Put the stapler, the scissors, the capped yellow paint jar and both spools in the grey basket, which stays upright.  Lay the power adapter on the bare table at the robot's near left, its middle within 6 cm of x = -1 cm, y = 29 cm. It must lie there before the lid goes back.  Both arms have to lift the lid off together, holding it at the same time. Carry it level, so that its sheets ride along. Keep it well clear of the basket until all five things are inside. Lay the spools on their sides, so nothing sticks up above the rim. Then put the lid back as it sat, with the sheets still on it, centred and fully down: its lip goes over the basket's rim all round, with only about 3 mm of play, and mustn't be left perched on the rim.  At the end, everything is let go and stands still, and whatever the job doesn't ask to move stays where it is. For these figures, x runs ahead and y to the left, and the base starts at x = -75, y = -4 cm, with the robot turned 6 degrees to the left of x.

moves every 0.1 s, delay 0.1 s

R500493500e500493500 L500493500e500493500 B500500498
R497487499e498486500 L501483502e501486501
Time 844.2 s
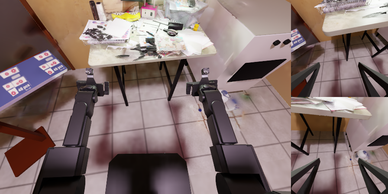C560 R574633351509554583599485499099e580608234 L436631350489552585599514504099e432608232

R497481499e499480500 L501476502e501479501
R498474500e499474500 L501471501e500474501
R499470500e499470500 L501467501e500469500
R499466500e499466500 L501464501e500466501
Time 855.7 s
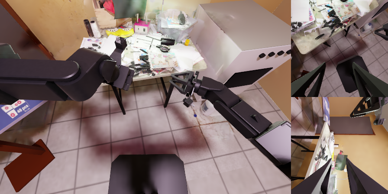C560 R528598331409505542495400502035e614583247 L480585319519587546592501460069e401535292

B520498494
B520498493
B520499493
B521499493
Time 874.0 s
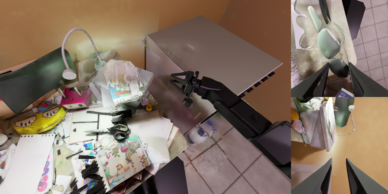C560 R529605331409505542495400502035e616589248 L388640181532595506527497404051e368538227

L504505512503500498516
L504503514504499499512
L504504514503499500500
L505504512
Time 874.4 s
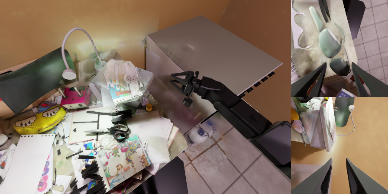C560 R529605331409505542495400502035e616589248 L388641181532595506527497404065e368539227

L506503514503500498500
L506502510503500498500
L504501506
L504500502
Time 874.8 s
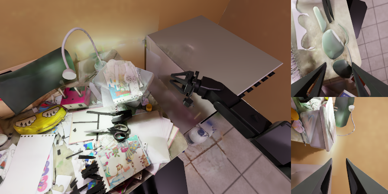C560 R529605331409505542495400502035e616589248 L388642183532594508527499404065e368539227

L503500502
L501499501
L502499501
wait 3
L500490500
L499481500
L498467500
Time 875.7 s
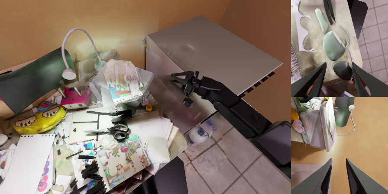C560 R529605331409505542495400502035e616589248 L389641185533594510527500404065e368538227

L494456499499500502500
L499461505502500502500
L507471508502501500500
L516479520505501500500
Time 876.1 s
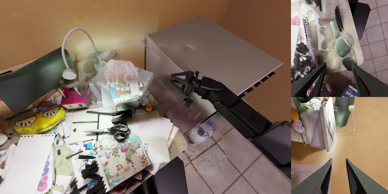C560 R529605331409505542495400502035e616589248 L389629191532593515526507404065e367527230

L519481535511502501500
L524479551516502500494
L527478559519501499494
L529478563521501499493
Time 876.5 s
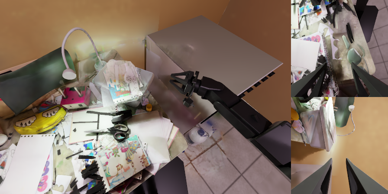C560 R529605331409505542495400502035e616589248 L397623206533590530522524405061e367521231

L529481561520501499500
L528485563520501499495
L527489564520501500500
L526495565519502500495
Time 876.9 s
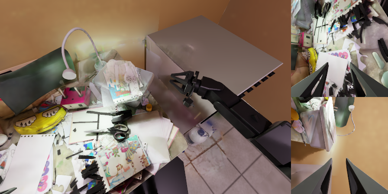C560 R529605331409505542495400502035e616589248 L408617235532576557518554418053e367519232

L529499565518503499500
L526500567518504501500
L524500566517504503500
L522498567516505505494
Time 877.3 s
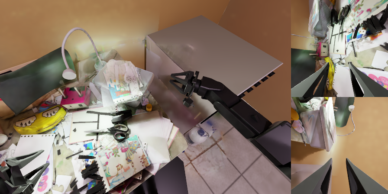C560 R529605331409505542495400502035e616589248 L418618259534562570514571431050e367524232

L519497567515505506494
L515493569515505507494
L513493567513506509500
R497505500 L512490568513506509500
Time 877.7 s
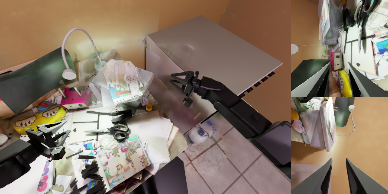C560 R529605331409505542495400502035e615589248 L428616285536551578502584445043e368532234

R495512499 L512488568513506509500
R490525499 L510491562512505507495
R482532498 L508493555511503505495
R479532499498500501500 L505503543508502505500
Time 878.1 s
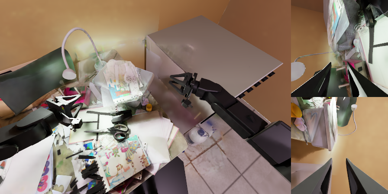C560 R528609332410505543494400500035e613591248 L435611311540540583489591461039e370540240

R480528499 L505509536505501504500
R482519503 L503517529502499503500
R481511505 L502519527
R484504505 L499517519
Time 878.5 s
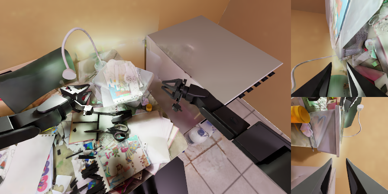C560 R521619332410506542495400502035e606596250 L441614324541535584486594468037e373548247

R488499506 L496512513
R494498505 L493507507
R496499503 L493505503
R497499501 L493504502
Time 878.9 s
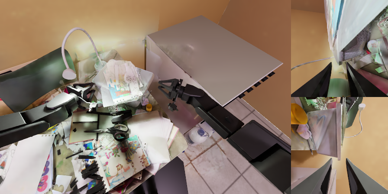C560 R518619333410505543495400503035e603597251 L442617328541535584486594468037e376552250

R496498501 L493504501
R496498501 L493504502
R497498501 L493503501
R499499501 L495502501
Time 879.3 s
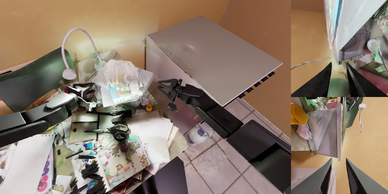C560 R517619333410505542495400502035e603597252 L441617328540535585486593468037e376552250

R500499500 L497501500
L498501500
hold
hold
